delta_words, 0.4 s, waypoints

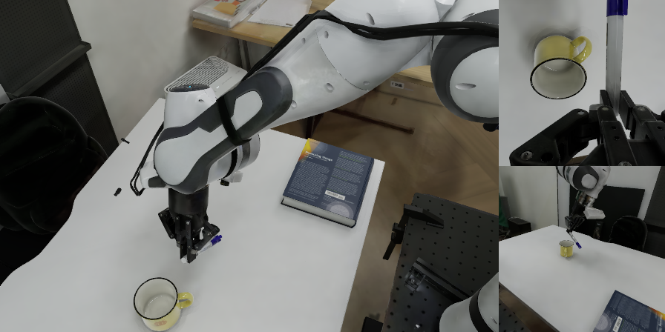R -124 753 407, -7 91 -41, 86 -15 -48, 15. Camera 962, 0 76 65, 100 0 0

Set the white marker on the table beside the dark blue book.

R right 92 down 51 away 75 tipaway 15 cw 27 tipright 13 close 15
